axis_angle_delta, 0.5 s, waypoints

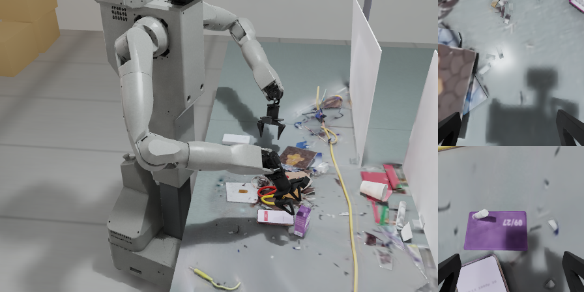R 683 -222 133, 57 -1 -82, 0 -100 2, 89. L 408 246 100, 7 -39 -92, -100 -5 -6, 82. Base. Head 0 57. Camera 983 -1531 1310, -36 74 -56, 90 43 0

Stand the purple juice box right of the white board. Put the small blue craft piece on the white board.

right position: 0.1 0.8 0.0; rotation: 0.66 -0.14 0.74 0.8; gripper: 9.0
left position: 7.6 8.1 -0.5; rotation: 0.09 -0.02 -1.00 34.4; gripper: 8.8
base: 0.0 0.0 0.0
